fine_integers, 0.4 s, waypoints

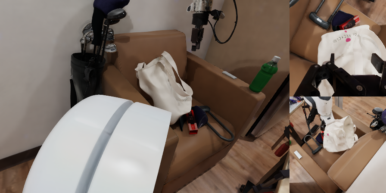R 656 -97 192, -21 11 -97, -25 95 16, 76. Camera 279 680 482, 53 -60 -60, -70 -71 9
65555,-9700,19173,3998,-29136,-2072,7585

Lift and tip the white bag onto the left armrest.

68085,-3461,17277,5808,-28555,-2205,7529
